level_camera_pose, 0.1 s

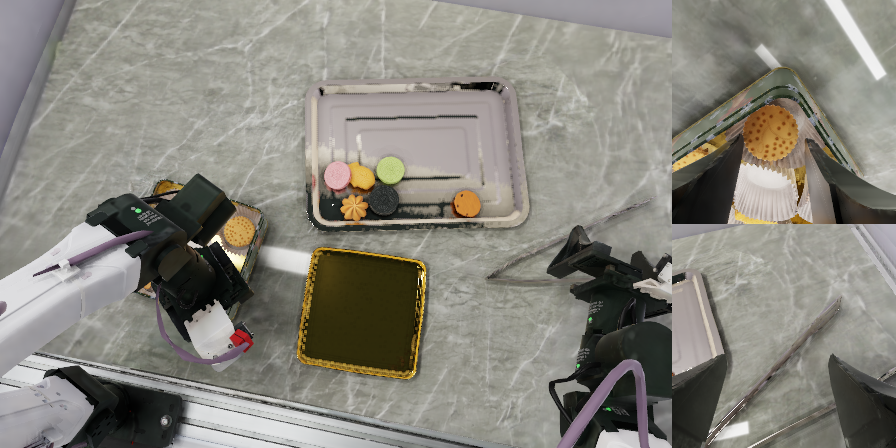R 358 650 126, 37 18 91, 92 9 -39, 83. L -181 717 77, 21 93 -29, -79 -1 -61, 51. Camera 767, -1 97 24, 100 1 0
R590662281537518591592509461083 L455679269521593471421499439051

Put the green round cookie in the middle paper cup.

L457662273525593474428500430050
